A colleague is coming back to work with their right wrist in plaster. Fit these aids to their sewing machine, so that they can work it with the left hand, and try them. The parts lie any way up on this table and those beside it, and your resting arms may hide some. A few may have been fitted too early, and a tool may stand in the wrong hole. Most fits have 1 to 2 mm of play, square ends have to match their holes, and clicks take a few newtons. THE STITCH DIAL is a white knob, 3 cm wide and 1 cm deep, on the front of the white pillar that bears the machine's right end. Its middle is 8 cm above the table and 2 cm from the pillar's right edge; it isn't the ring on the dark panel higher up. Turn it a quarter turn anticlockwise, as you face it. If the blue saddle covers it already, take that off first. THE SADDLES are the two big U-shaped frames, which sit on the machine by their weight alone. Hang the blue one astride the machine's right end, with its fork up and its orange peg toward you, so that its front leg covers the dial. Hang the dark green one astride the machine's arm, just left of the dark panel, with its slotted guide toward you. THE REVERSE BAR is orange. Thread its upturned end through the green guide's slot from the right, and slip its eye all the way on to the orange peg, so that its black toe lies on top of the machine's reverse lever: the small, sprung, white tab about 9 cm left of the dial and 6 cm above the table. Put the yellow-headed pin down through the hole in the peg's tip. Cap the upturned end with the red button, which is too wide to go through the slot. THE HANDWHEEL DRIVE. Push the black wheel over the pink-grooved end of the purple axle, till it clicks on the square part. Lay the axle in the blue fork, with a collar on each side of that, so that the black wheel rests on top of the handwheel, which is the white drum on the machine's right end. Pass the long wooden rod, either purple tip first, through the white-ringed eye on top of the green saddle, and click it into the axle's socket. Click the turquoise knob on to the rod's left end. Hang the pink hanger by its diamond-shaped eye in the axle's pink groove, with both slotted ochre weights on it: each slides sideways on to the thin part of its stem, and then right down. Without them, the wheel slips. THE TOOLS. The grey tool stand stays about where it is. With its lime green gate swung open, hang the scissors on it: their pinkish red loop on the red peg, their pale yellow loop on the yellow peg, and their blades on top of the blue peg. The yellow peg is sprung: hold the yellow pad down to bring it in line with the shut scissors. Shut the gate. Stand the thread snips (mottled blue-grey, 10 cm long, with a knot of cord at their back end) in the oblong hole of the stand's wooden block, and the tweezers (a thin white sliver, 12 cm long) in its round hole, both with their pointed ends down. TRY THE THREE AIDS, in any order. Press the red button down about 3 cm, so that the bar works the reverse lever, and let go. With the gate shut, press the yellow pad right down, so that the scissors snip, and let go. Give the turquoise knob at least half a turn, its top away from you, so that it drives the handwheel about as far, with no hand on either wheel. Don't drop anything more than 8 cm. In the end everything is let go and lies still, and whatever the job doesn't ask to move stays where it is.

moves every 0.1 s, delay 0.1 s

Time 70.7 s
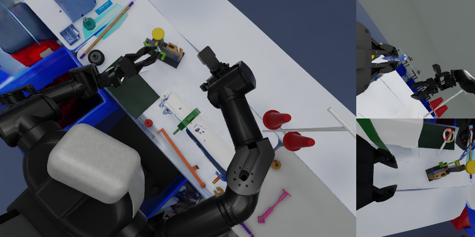C586 R534736312488597523577494564061e541634224 L482717341587485547547551428014e354701273

L513502516483483489490e534525466
L513503518483482489490
L514503518483482490490
L515504518484482491490
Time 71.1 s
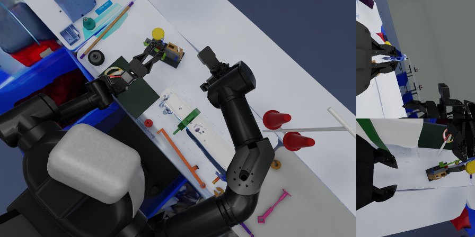C586 R534736312488597523577494564061e541634224 L486720349570488571571524434014e367710261

L514503515486484492490e534512499
L513504514487486493490e528509508
L511509510491491496490
L508513507494493497490
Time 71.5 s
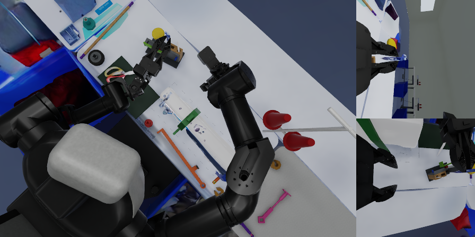C586 R534736312488597523577494564061e541634224 L491722355551497586586504449014e381715259

L503519504497496499490e507502513
L502519501e498500520
L501512500
L500505499
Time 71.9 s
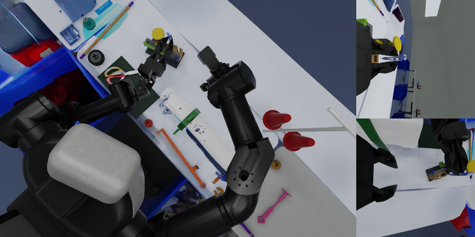C586 R534736312488597523577494564061e541634224 L492728357547500588588500453014e384716263

hold
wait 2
L500504501498499500490
L500507501497499500490
L501509501e498499514
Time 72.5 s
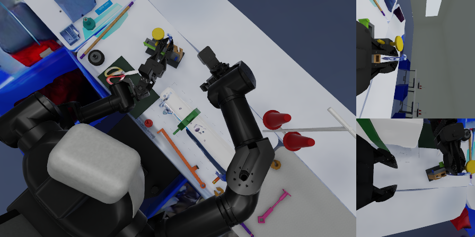C586 R534736312488597523577494564061e541634224 L492729356547501588588499453014e384716264

L500511501498499500490e496498519
L502506500
L502505499
L500507500
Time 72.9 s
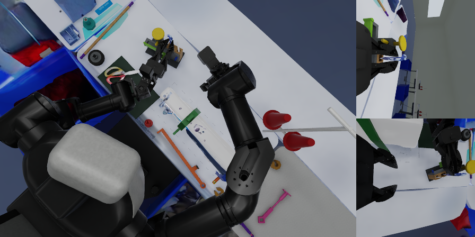C586 R534736312488597523577494564061e541634224 L492732357546503589589498454014e384716268

L500508500e498498512
L501507500e497498514
L501505500
L500506500
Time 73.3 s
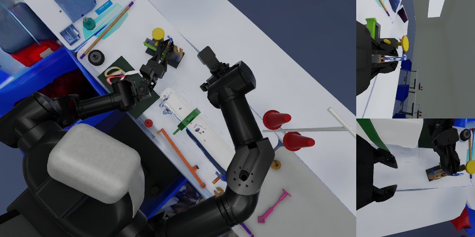C586 R534736312488597523577494564061e541634224 L492735357546503589589498454014e384715271

L500506500
L501506500
L501505500e499499508
L500505500e499498510
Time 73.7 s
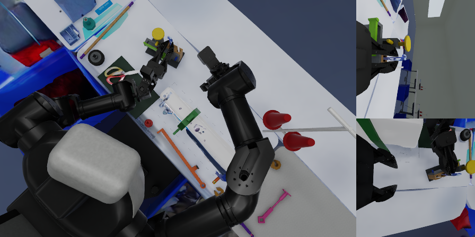C586 R534736312488597523577494564061e541634224 L492737357545503589589498455014e384715271

L501505500
L501505500
L500504500
L500504500
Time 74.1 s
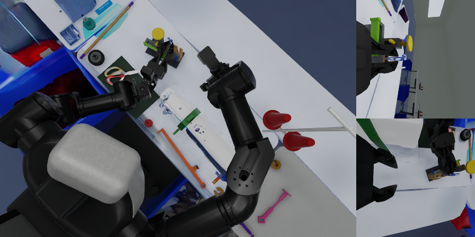C586 R534736312488597523577494564061e541634224 L492739357546503589589498454014e384715274

L500505499
L501506499e501499506
L501503500e500499506
hold
